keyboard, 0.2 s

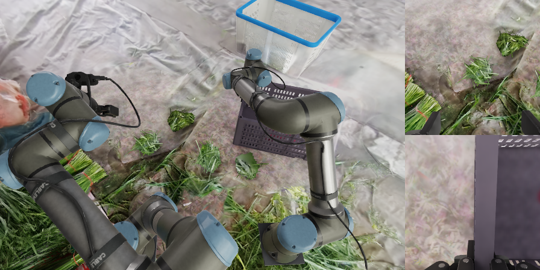R 234 995 921, -1 100 -1, 96 1 -26, 14. L -361 622 506, -4 87 48, 100 2 3, 88. Camera 1237, -1 83 56, 100 1 0

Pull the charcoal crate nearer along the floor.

R> a6 w1 x13
